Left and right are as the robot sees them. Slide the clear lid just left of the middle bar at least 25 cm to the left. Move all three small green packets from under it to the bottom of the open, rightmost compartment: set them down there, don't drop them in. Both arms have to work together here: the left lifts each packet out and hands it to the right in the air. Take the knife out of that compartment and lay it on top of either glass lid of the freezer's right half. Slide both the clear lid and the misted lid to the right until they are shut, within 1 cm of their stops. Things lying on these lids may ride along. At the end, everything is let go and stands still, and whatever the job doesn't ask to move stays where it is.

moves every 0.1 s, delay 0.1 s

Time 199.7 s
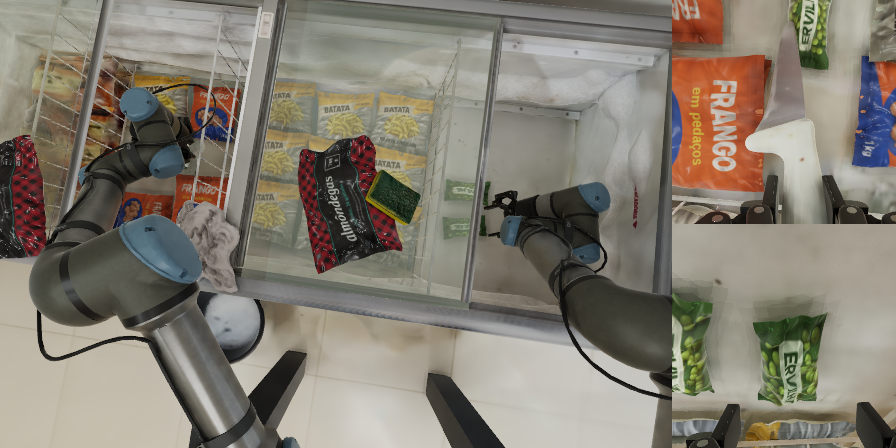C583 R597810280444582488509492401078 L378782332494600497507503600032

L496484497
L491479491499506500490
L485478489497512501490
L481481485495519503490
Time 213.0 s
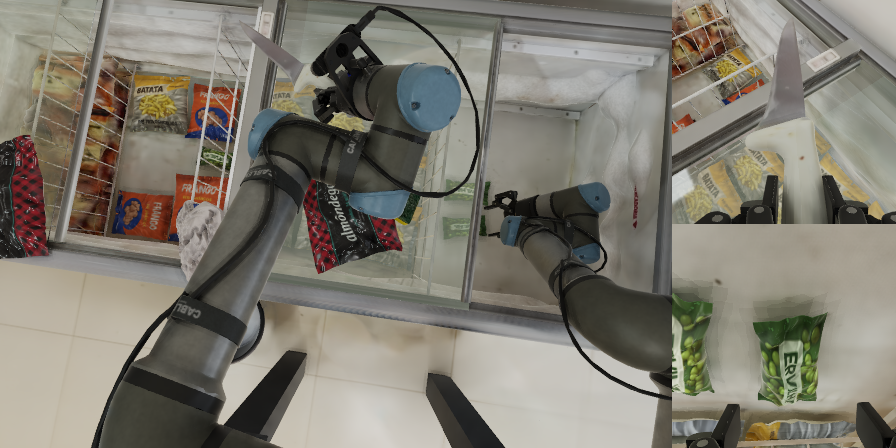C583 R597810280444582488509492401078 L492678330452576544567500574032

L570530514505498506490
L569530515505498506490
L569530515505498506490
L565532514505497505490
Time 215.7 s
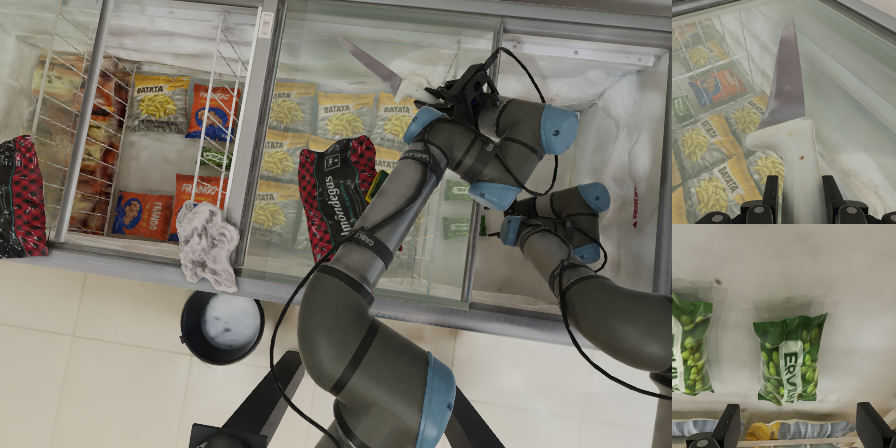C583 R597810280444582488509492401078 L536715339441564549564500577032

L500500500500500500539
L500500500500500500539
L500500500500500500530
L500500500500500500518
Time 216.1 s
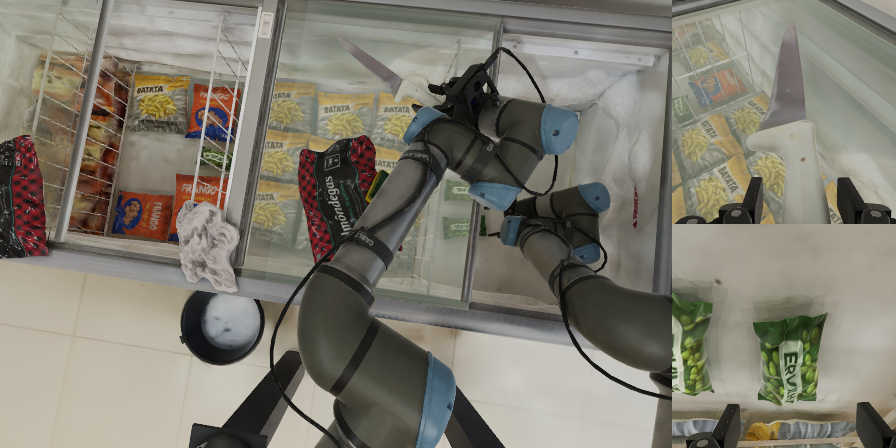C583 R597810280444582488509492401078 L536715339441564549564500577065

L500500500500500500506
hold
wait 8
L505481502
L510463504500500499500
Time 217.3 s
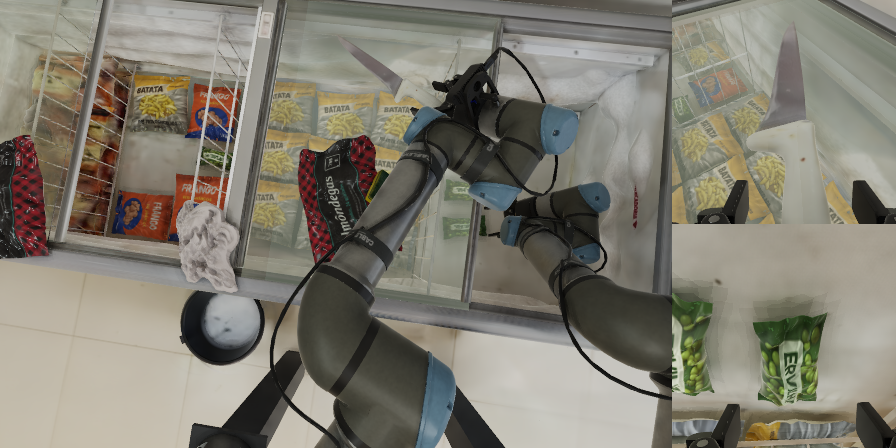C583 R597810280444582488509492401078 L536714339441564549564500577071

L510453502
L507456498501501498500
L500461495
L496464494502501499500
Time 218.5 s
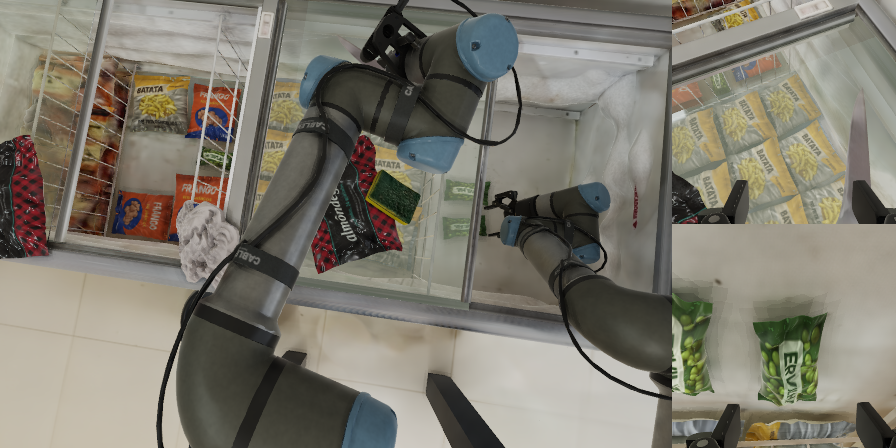C583 R597810280444582488509492401078 L499682334460588526552498586071

L426483495490493484500
L425486495489493484500
L423493497492494487500
L423497498495494491500
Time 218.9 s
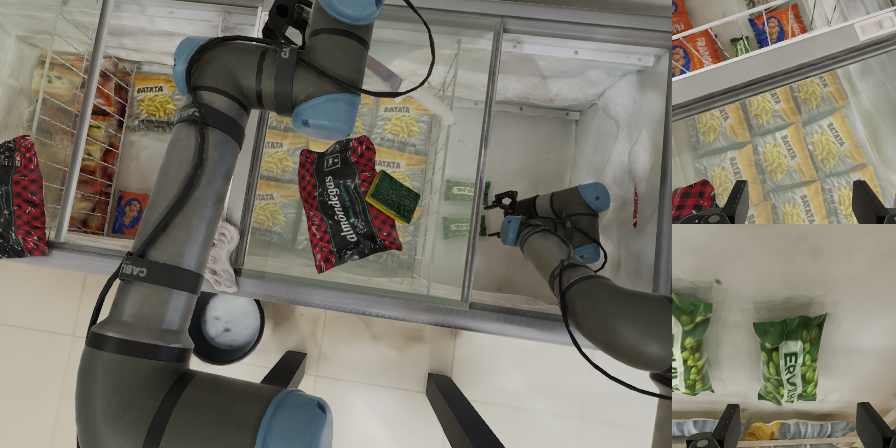C583 R597810280444582488509492401078 L472677333477597511544500590071

L423504500498495494500
L424507502498495494500
L424510503498495494500
L425511503498495494500
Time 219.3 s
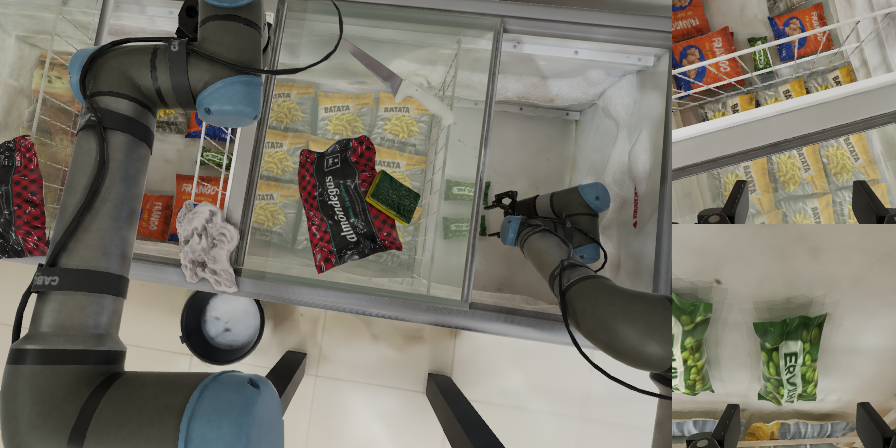C583 R597810280444582488509492401078 L448679334483598508538499592071

L425512502498495494500
L425514502498495494500
L424513502497495494500
L424513503498495494500
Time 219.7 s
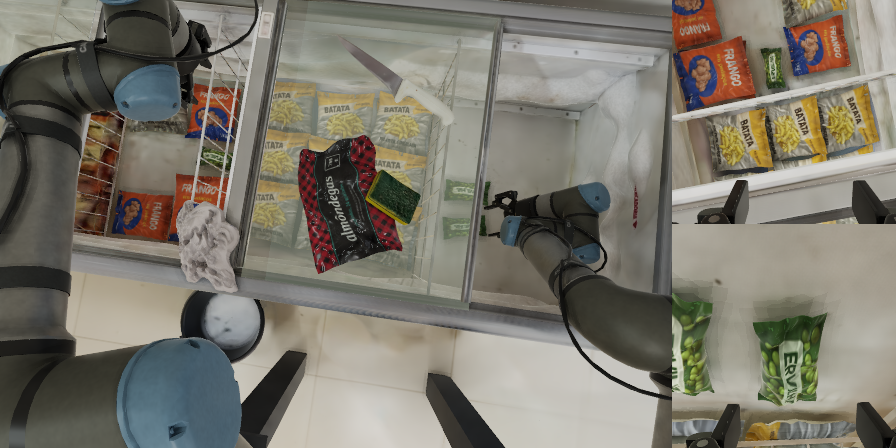C583 R597810280444582488509492401078 L417684335491600504531499595071

L425515503498495494500
L427517503498495494500
L436531503498495495500
L445543502498496495500
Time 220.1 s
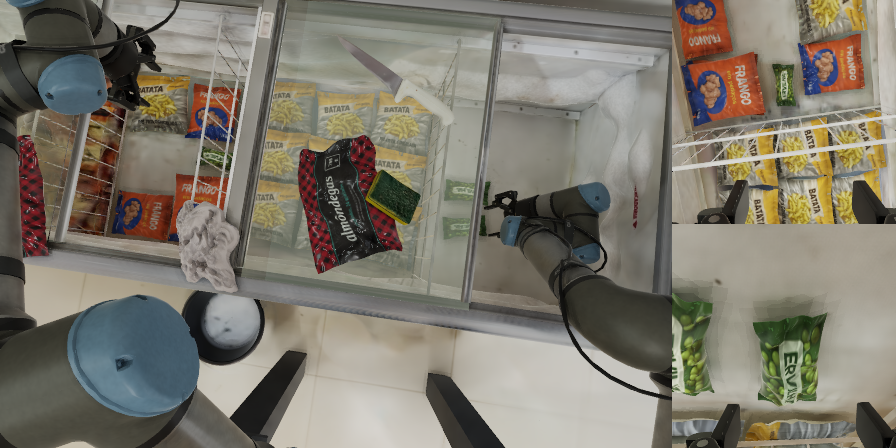C583 R597810280444582488509492401078 L391691337498600501525500597071

L466558501499498497500
L479562501
L493568500
L496569499
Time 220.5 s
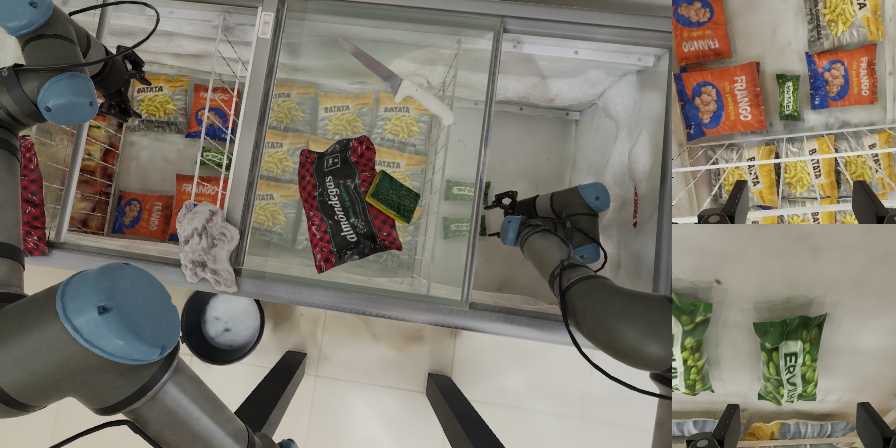C583 R597810280444582488509492401078 L382713338501600500523500597071

L499570499
L499569499
L499569499
L499569499
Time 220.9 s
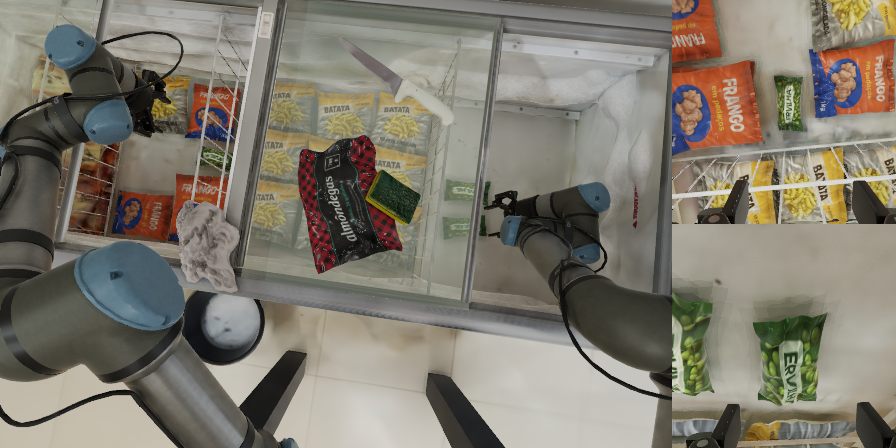C583 R597810280444582488509492401078 L382738338501600500523500597071

L499569499
L498569499
L498568499500500501500
L498569499
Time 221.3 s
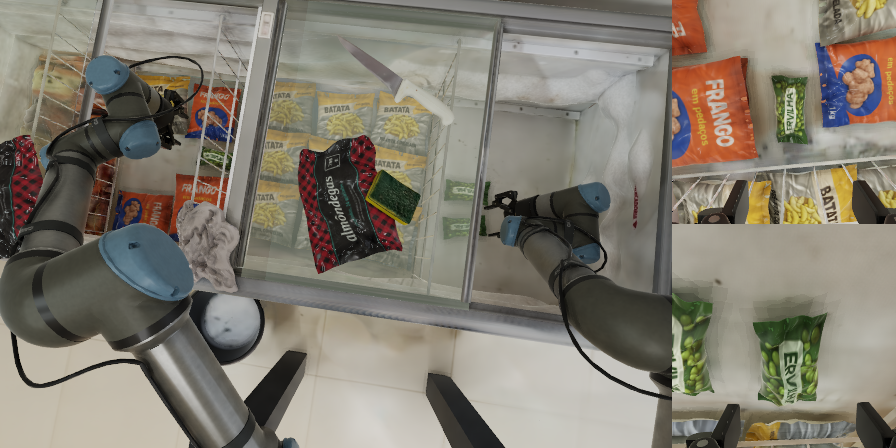C583 R597810280444582488509492401078 L381763338501600500523500597071

L497568499
L498569500
L496555499
L495543499
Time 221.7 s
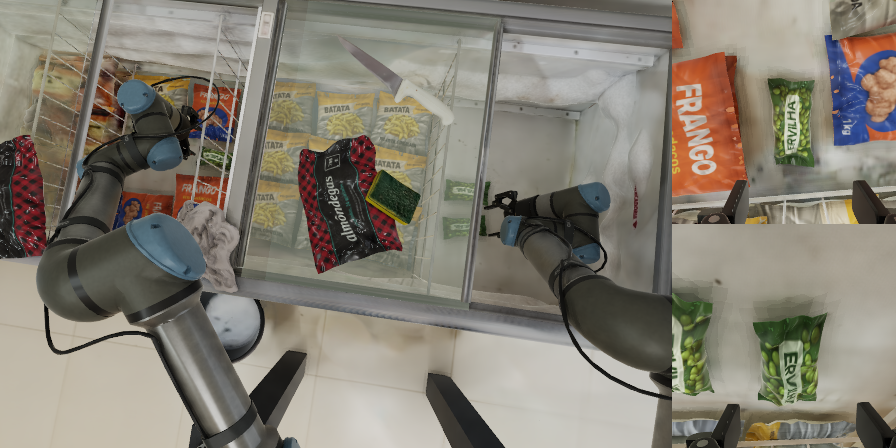C583 R597810280444582488509492401078 L381787337500600500523500597071

L496521499
L498510500
hold
hold
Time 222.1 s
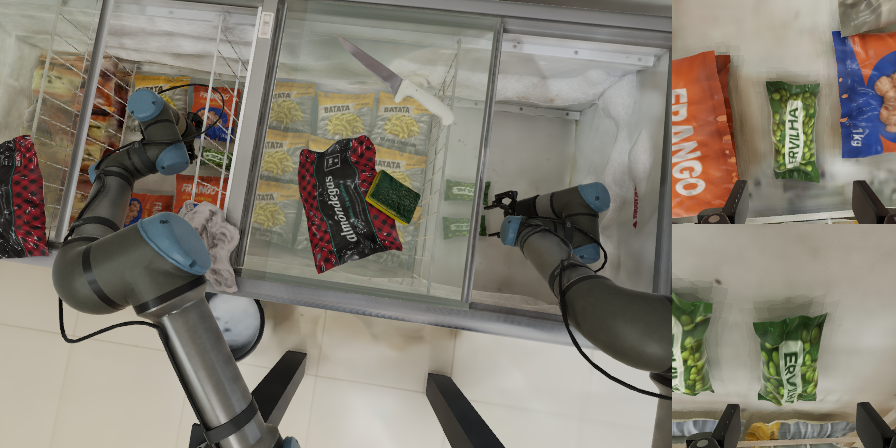C583 R597810280444582488509492401078 L380793337500600500523500597071

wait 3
L495512498500499497494
L490524497500499495494
L490534497500499494494
L493535497500499496500
L499537496
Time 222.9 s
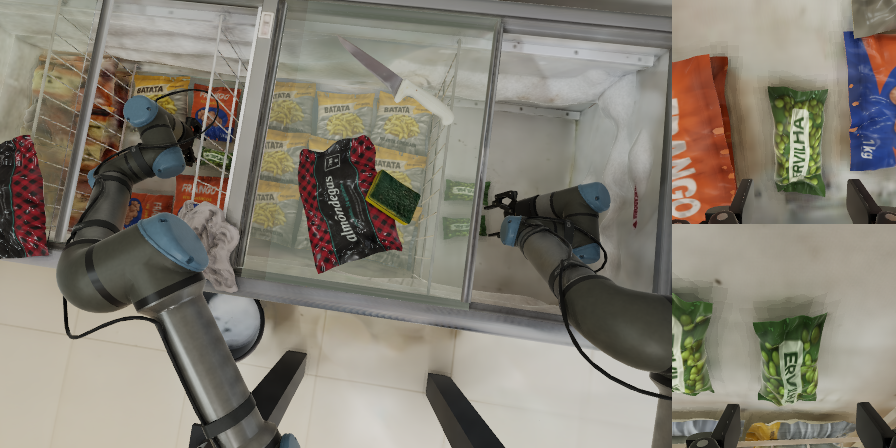C583 R597810280444582488509492401078 L377803336506600500522499597064

L501538497501499498500
L505536499501500500500
L507533501
L509526502499501503500
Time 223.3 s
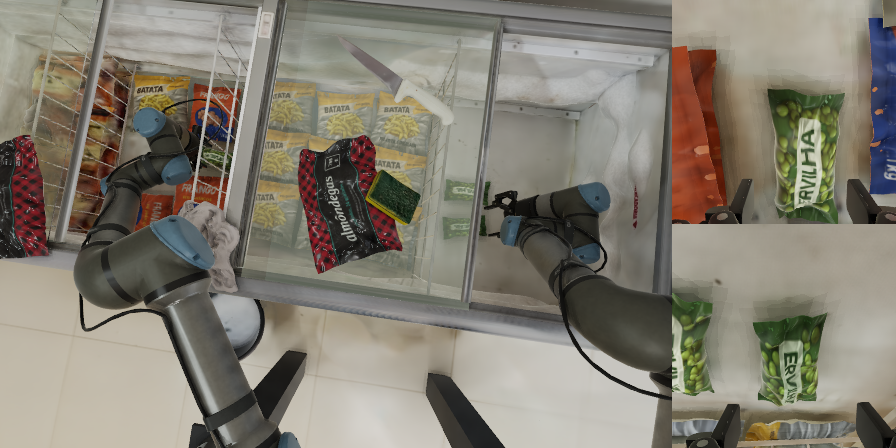C583 R597810280444582488509492401078 L378815335507600501522498598064

L512522502499501503500
L508515501
L504512500
L500507501
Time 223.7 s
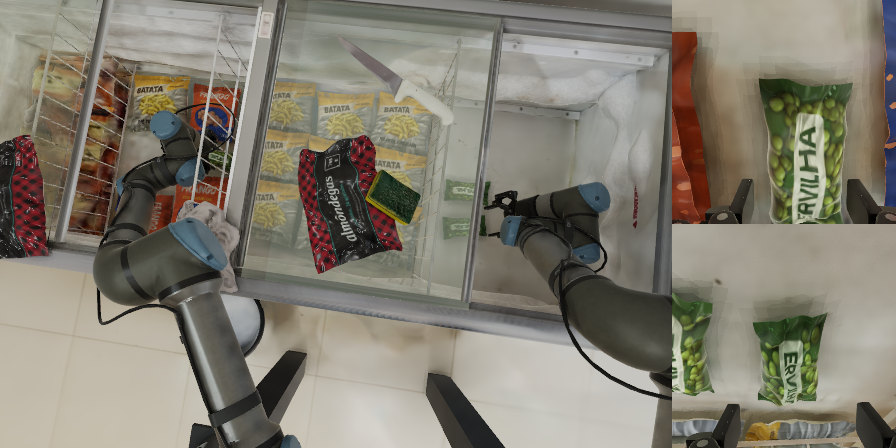C583 R597810280444582488509492401078 L381822336504600500523499597064

L501507500
L501505500
L501504500
hold
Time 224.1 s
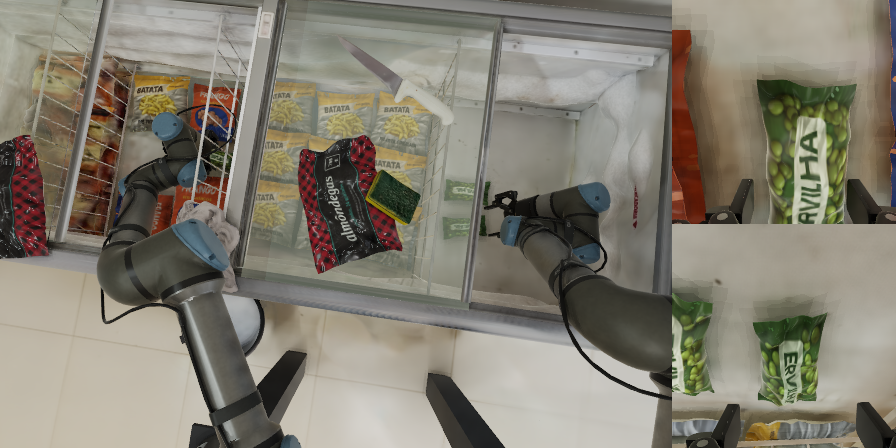C583 R597810280444582488509492401078 L381825336504600500523500597064

hold
hold
hold
L500500500500500500460
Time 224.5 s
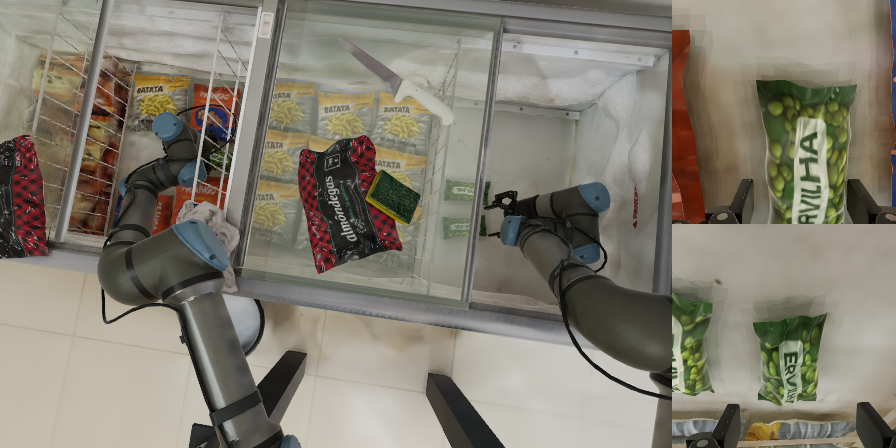C583 R597810280444582488509492401078 L381825336504600500523500597064

L500500500500500500460
L500500500500500500460
L500500500500500500460
L500500500500500500461
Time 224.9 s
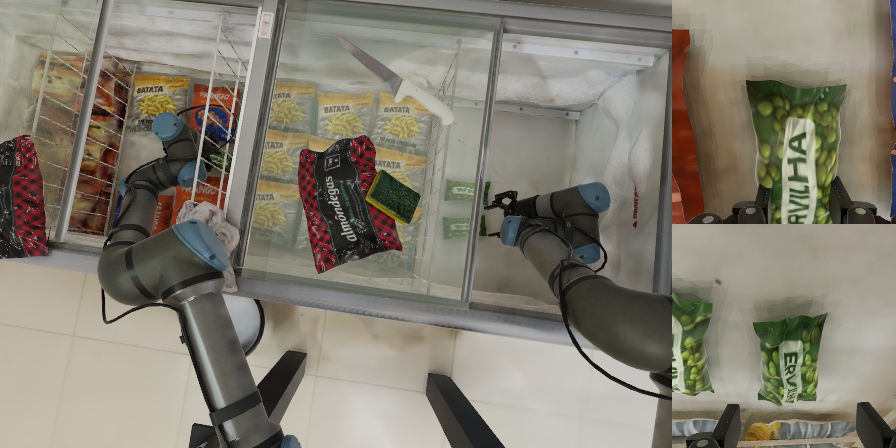C583 R597810280444582488509492401078 L381825336504600500523499597040

L500500500500500500461
L500500500500500500461
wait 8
R502471505500501495509 L495484500500499498490
R504443510500503490509 L490468500499498496490
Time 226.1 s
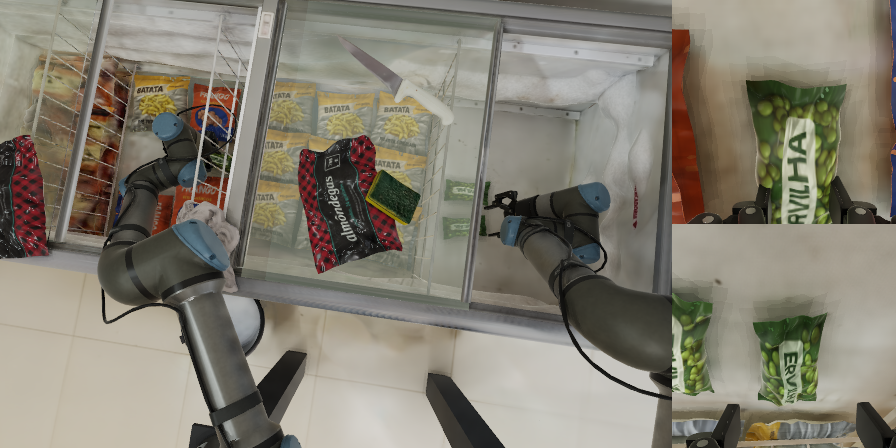C583 R597809279445582488508491401079 L381824336504600499522500597040

R508422514501504487508 L488463500500498496490
R510425514501504488500 L488470502501498497490
R514427512501504490500 L495465500
R514427511501504490500 L498452500501498500490
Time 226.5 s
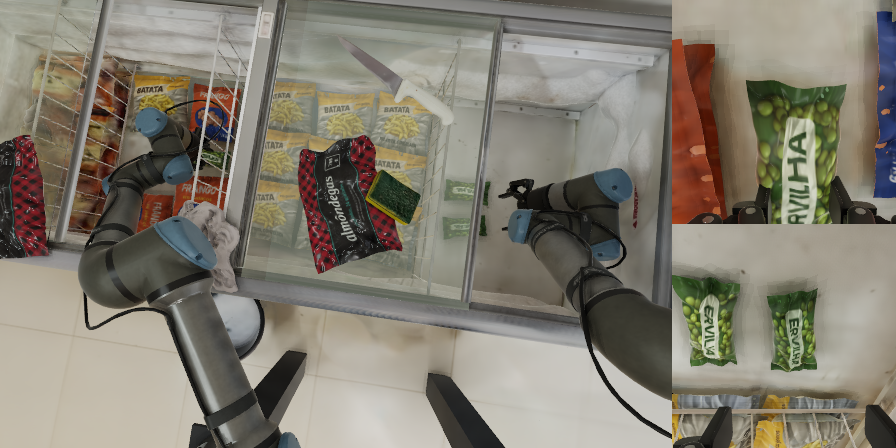C583 R601781284458590491502491400087 L377813335509600499520499598040

R514427508502504492500 L508435499501499503490
R512426506502505492500 L515429500500499506490
R509426503502504496500 L516423500500500505490
R506426501502504498500 L512422502499499504490
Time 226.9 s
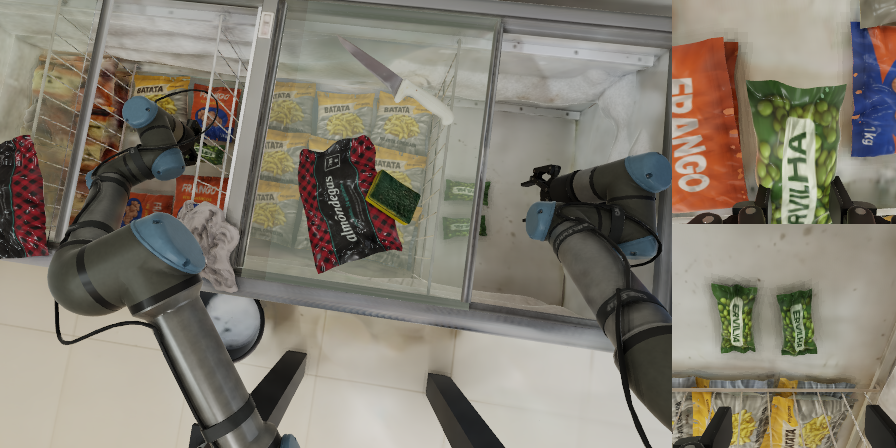C583 R605754287466594495495493400087 L382789335504600499519500598040

R502425499502502501500 L507421502
R501425497501503500500 L505421503
R500425497501503500500 L501421502
R500425496502503500500 L500421501
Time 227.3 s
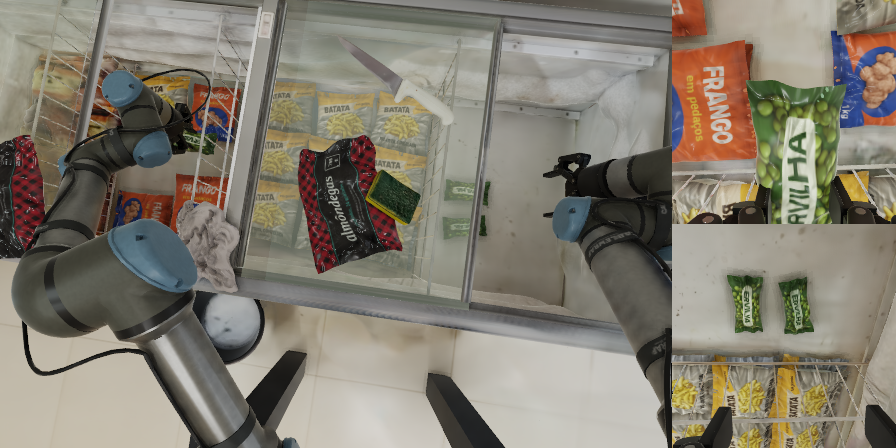C583 R606727286466594498492495400087 L384761335503600499518501598040

R498425496502502500500 L498421501501499499490
R498425496502502500500 L498422500
R497424497501503500500 L497422500
R495424498502503500500 L497422500501499500490
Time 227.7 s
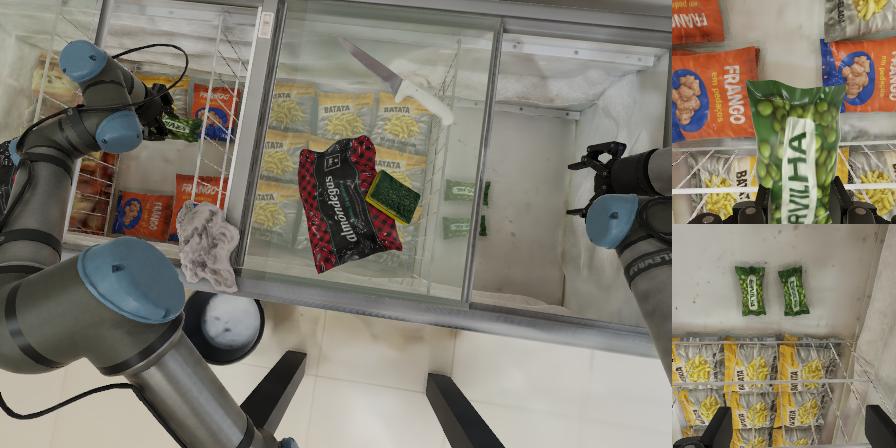C583 R606700285466594501489497401087 L384734335504600499517501598040

R481428499502502500500 L496421501
R468433500502502499500 L496421500501498500490
R448451503 L499423498
R438465504 L502423497501498500490
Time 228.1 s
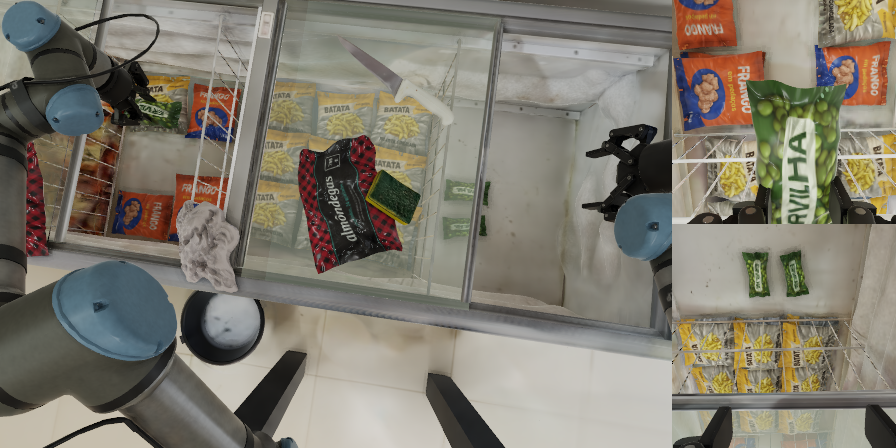C583 R596676285466594504486499401087 L383706335504600499516500599040

R428481505 L516428491501498499490
R427486504 L529432487501498498490
R425491505 L549450478500499495490
R425491504 L560465474499500493490
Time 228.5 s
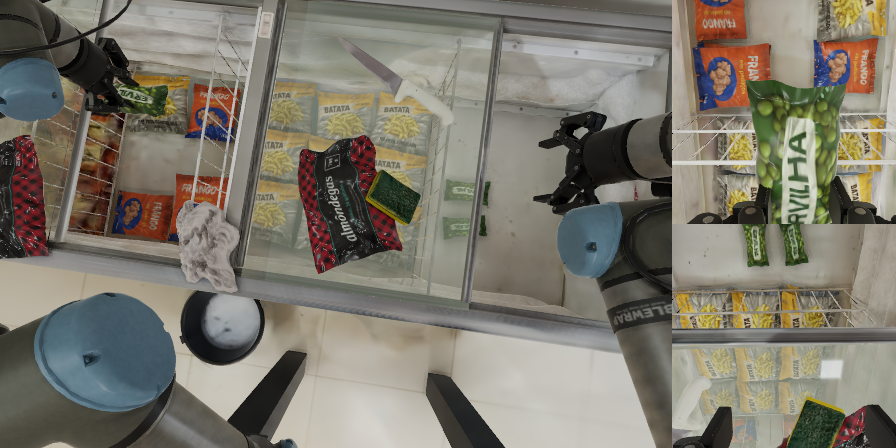C583 R569671287466594504486499401087 L392683330506600500514499599040

R425491505 L570482469499500493490
R425490505 L571488470499500493490
R425491506 L572493469499500493490
R425492505 L571493470499500493490
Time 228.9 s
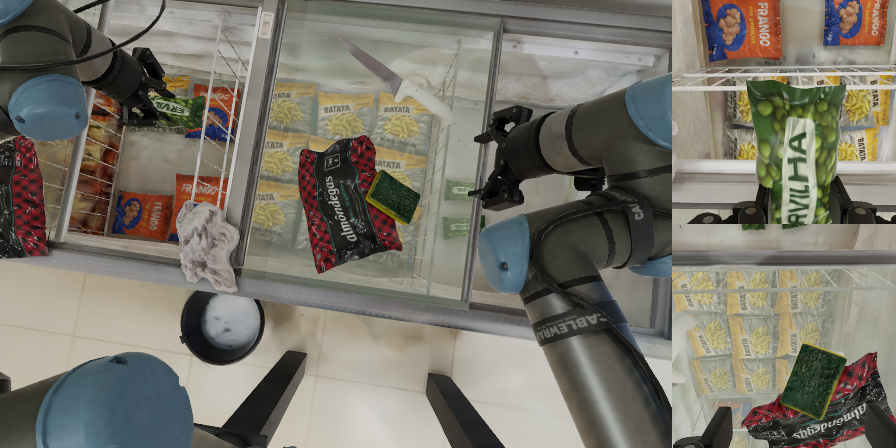C583 R542667288467594504486499401087 L417678319516599498514500599040

R425492506 L572493469500500493490
R425492505 L572494469500500493490
R425491506 L572493469499500493490
R425492505 L573494469499500494490
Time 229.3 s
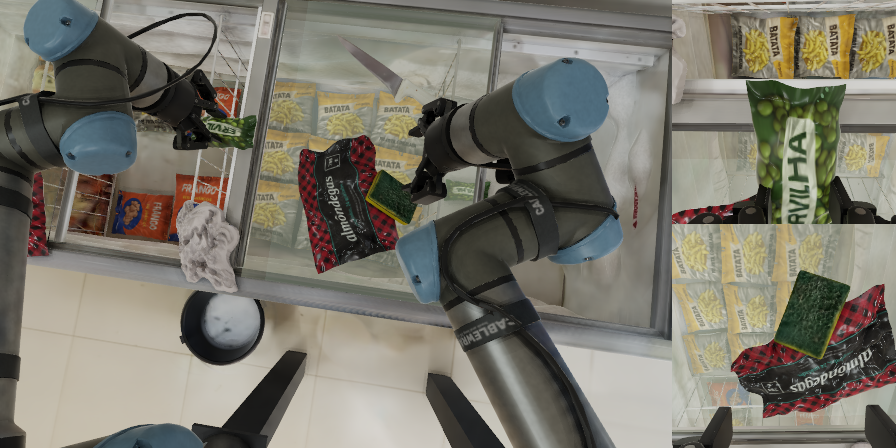C583 R515664291466594504486499401087 L444677307525597497514500599040

R425492505 L572493470499500494490
R425493504 L572494470500500493490
R444506504 L557494476500500494490
R463520503 L543496482500500496490
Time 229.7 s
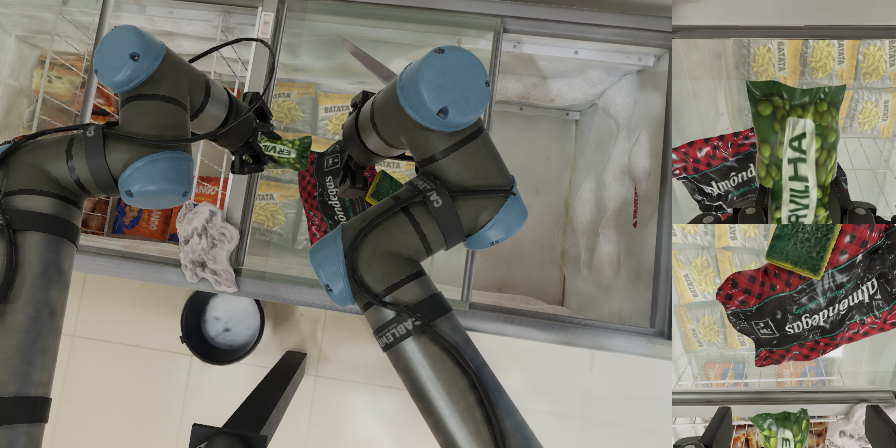C583 R488662293466594504486499401087 L469675296533594495514500599040

R480530503 L520497492
R481531502 L508498496
R487528501 L500498499
R491526500
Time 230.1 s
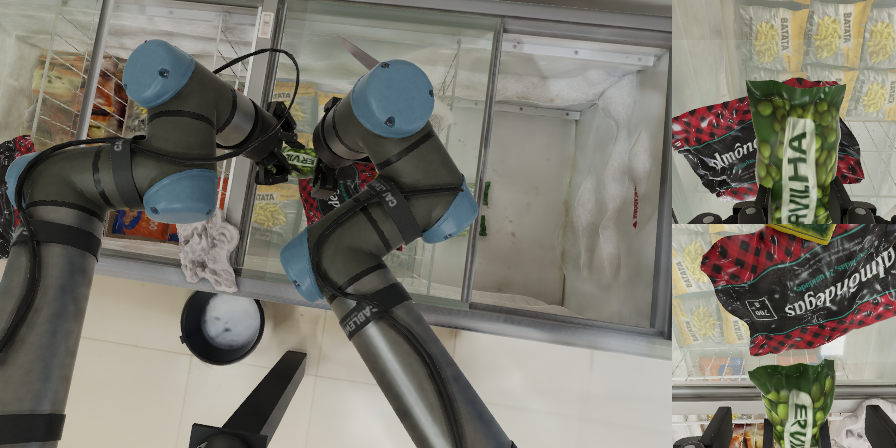C583 R482672294466594504486500401087 L474675294534594495514500599040

R495524500
R496524500
R498515499
R499507499
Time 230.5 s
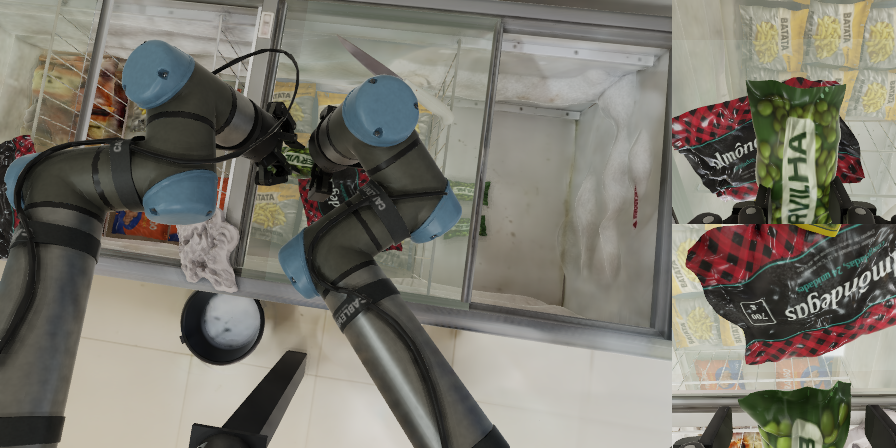C583 R481680294466594504486499401087 L474675294534594495514500599040

hold
hold
hold
R500501500500500500460
R500501500500500500460
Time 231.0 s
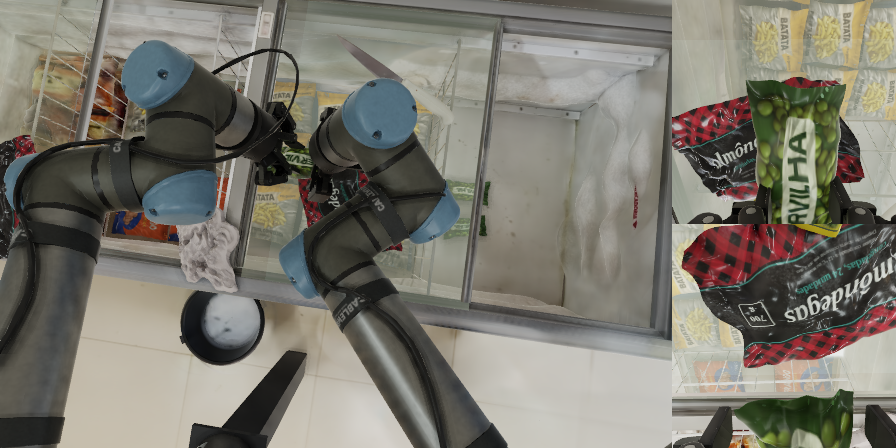C583 R480680294467594504486499401086 L474674294534594495514500599040

R500501500500500500460
R500501500500500500460
R500501500500500500460
R500501499500500500460
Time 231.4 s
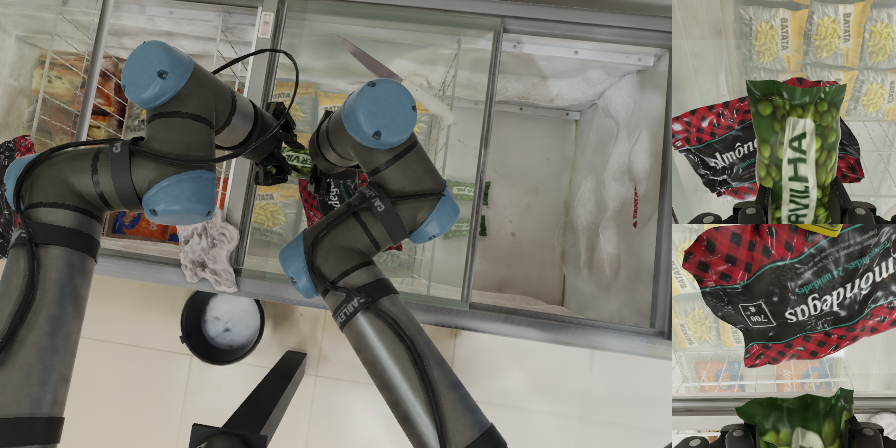C583 R480680294466594504486500401050 L474675294534594495514500599039

R500501499500500500460
R500501499500500500460
hold
hold
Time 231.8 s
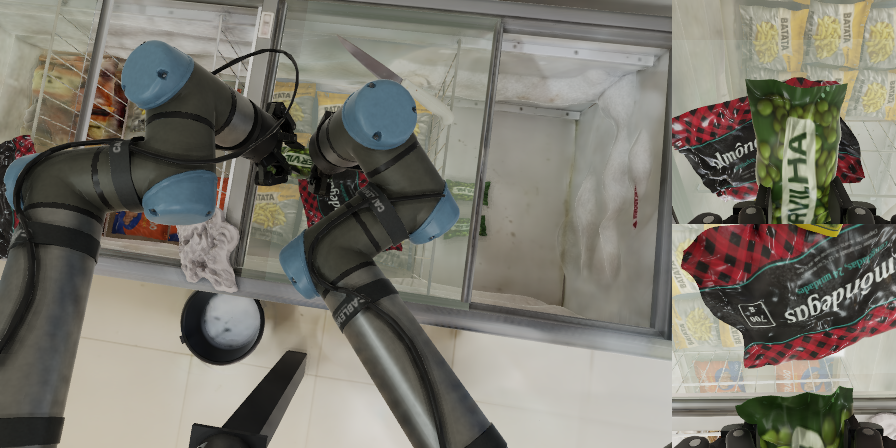C583 R480680294466594504486500401049 L474675294534594495514500599039

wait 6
L500500501500500500537
L500500501500500500537
L500500501500500500537
L499501499500500500530
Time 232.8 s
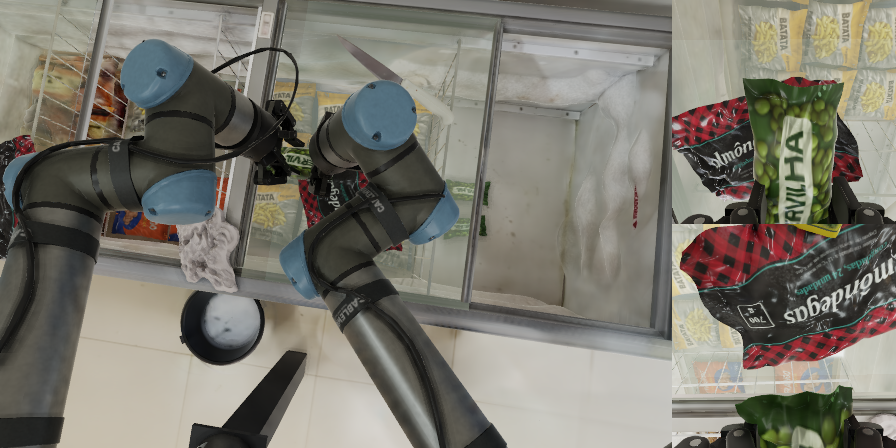C583 R480681294467594504486500401049 L474674295534594496514500599059

L500502499499500500518
L500502499499500500506
hold
hold
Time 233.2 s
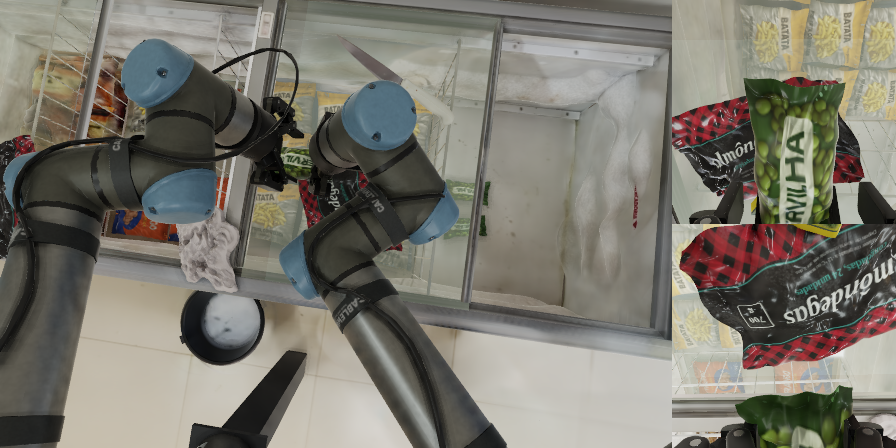C583 R480681294467594504486500401049 L474674294534594495514500599077

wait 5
R514501499 L495491500
R528503497 L490483501
R542506495 L483476503
R544506495 L480476505
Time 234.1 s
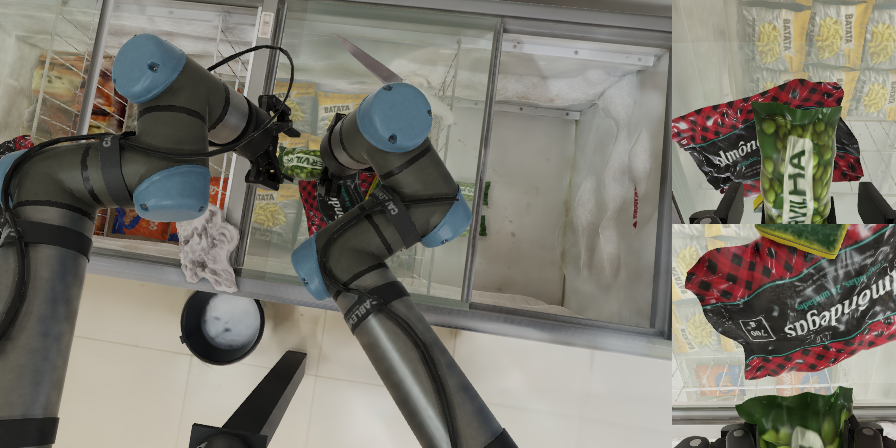C583 R488681293466594504486500401049 L471670294534594494514501599077

R554505495500496500490 L476478506
R563503496500493500490 L473480506501500501500
R572502496500490499490 L463490509501500503500
R574500496500489498490 L454498512502500504500
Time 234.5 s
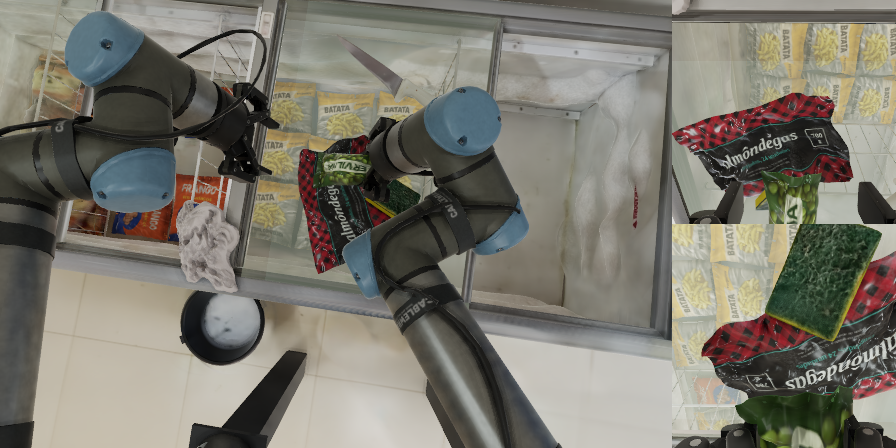C583 R510683291466594502493500400049 L462664296533594495514501599077

R576500496501488498490 L449504515501500504500
R576500496501488498490 L449506514501500504500
R577500496500488499490 L449506514501500504500
R576500496500488498490 L449506514501500504500
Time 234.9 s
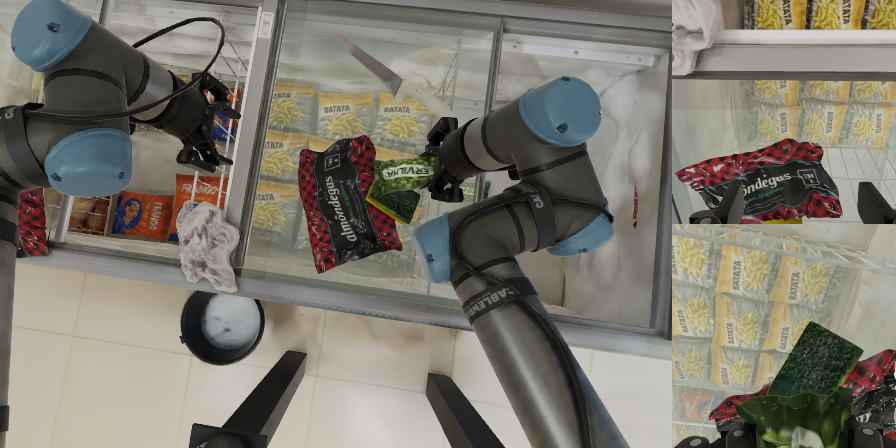C583 R538682289469595498508501400049 L443666302528596496514500599077

R577500497500488498490 L448505515501500504500
R576500497501488498490 L449506515500500504500
R577500497500488498490 L448507514501500504500
R576500497500488498490 L449507514501500504500
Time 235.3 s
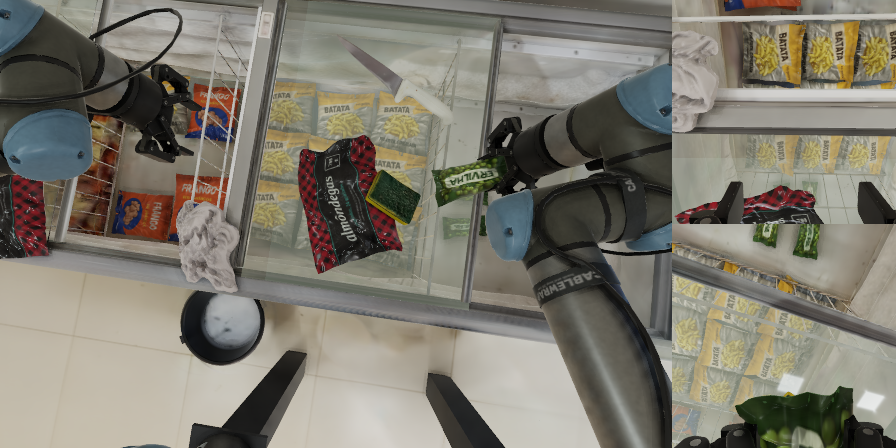C583 R565682288472596494524501403049 L425669307523597496514500599077

R576501498500488498490 L448506514501500504500
R576506496500487498490 L449506514501500504500
R572519494500487499490 L448506514501500504500
R568531492500487499490 L449506514501500504500
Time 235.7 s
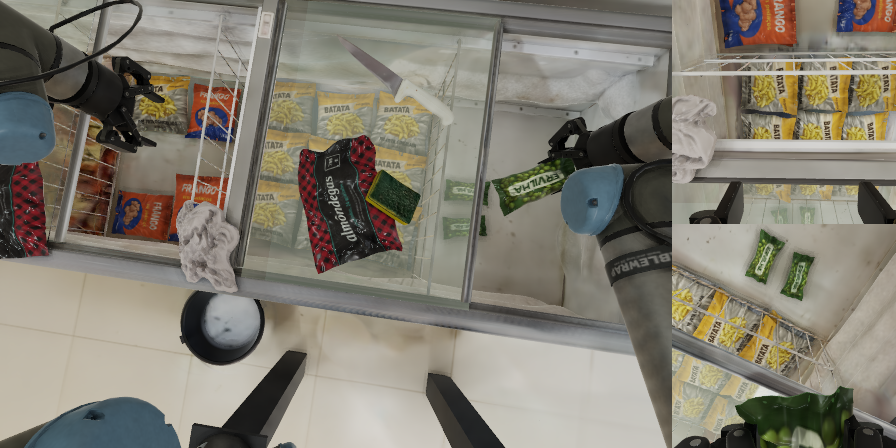C583 R593683286475596490539501408049 L406671312518598498514500599077

R550552490498492500490 L448506515500500504500
R535565488496496500490 L449506514500500504500
R514576487496500501490 L448507514500500504500
R506576487496500501490 L449506513501500504500
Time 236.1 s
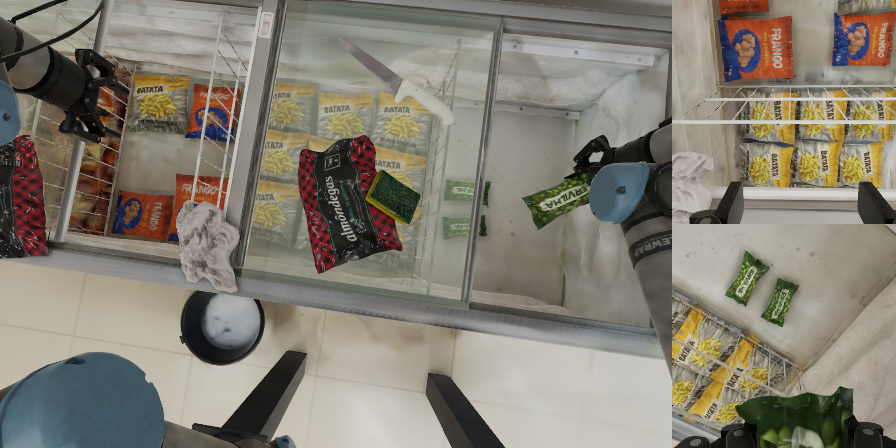C583 R607704283476596486546498411049 L388674317513599498514500599077

R499577487497500501490 L448507513501500504500
R499577487496500501490 L449506513501500504500
R499578486497500502490 L448507514501500504500
R498577486496500502490 L449506514501500504500
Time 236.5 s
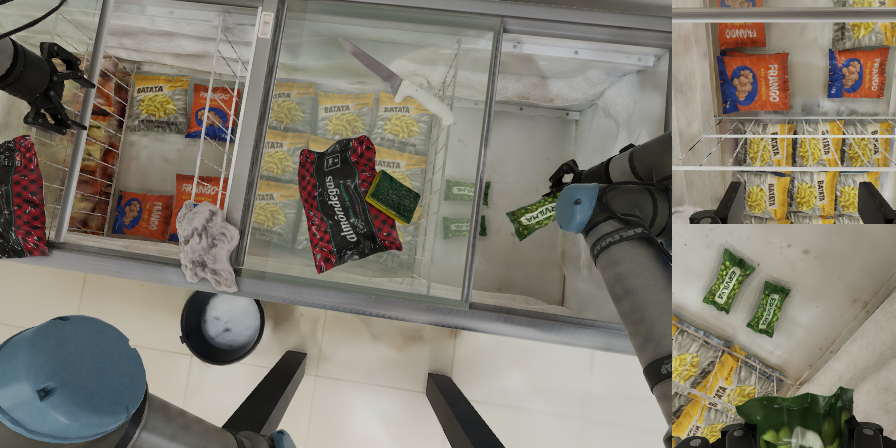C583 R606731278474595482546496411049 L370676322508600499514500599077

R497577484497500502490 L448507514500500504500
R496576483496500501490 L448506514500500504500
R494573481496500503490 L452512513500500503500
R493569482494500505490 L456517511501500503500
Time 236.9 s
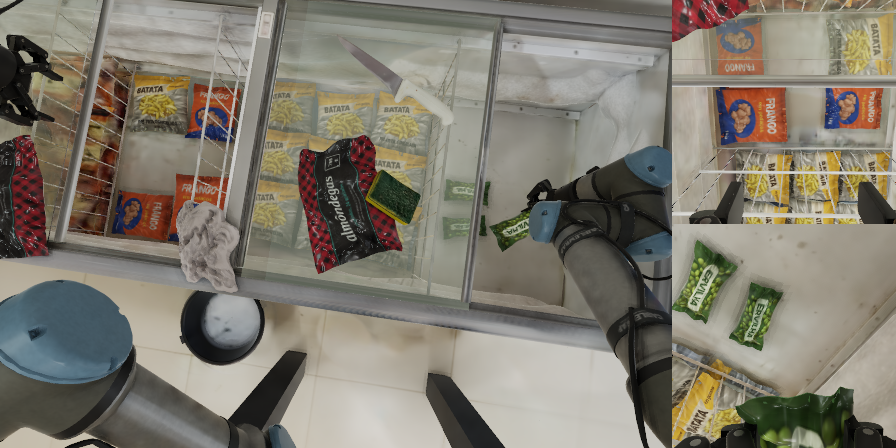C583 R605759273472594478546493411049 L351679328503600499514500599077

R491565481494501506490 L463522510
R492564480494501506490 L467522509501500502500
R490563478494501506490 L475523508
R490563478494500507490 L479525506
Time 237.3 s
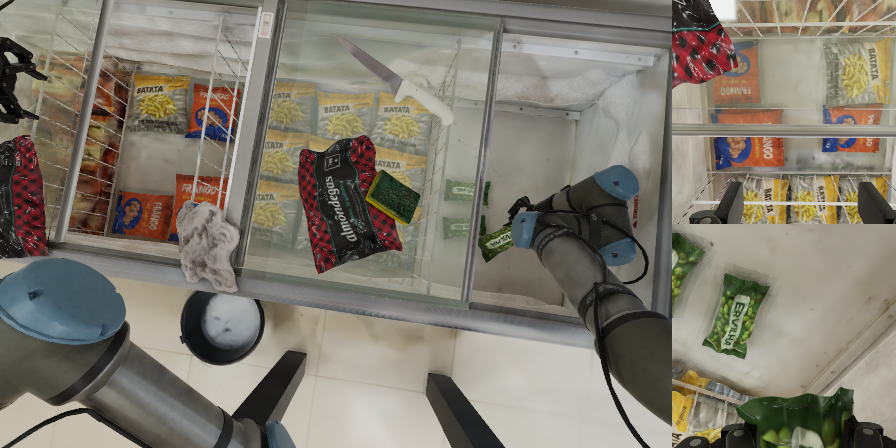C583 R602779267466590473546491411049 L340686331501600500513500599077

R489562478494501507490 L484526506
R490562477494501507490 L485528505
R490562477494501506490 L488527504
R491563477494501507490 L488526504
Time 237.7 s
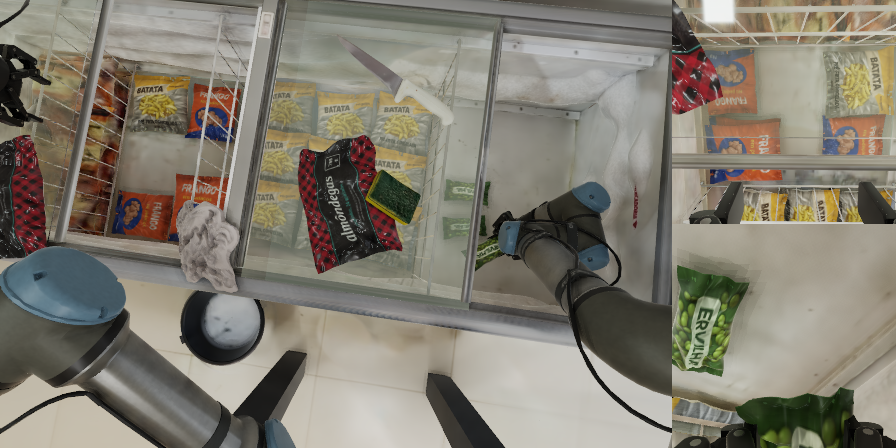C583 R598801259458585467546488412049 L335696333501600500513500599077

R494551480495501506490 L490523504
R498540484496501505490 L490521504
R500520490497501502490 L493512502
R500510495 L496505501
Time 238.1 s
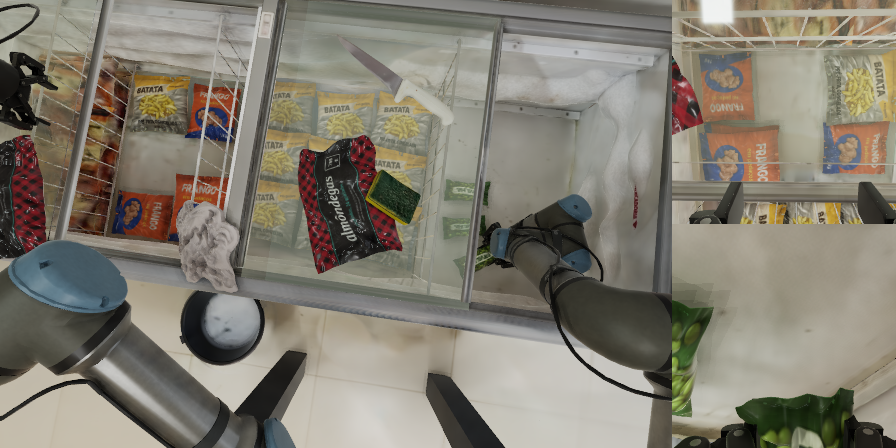C583 R596819253452579463546486412049 L331705334501600500513500599077

R500502498
R500502499
R500502498
R500502497
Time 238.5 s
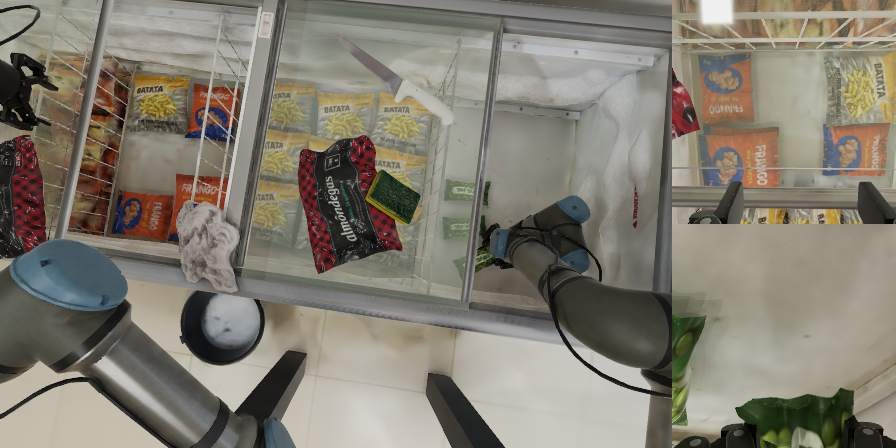C583 R596819253452579463545486412049 L331705334501600500513500599077

R500501498
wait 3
R501507498 L501506500
R502515497 L503513500499500501500
R502518499 L503519500
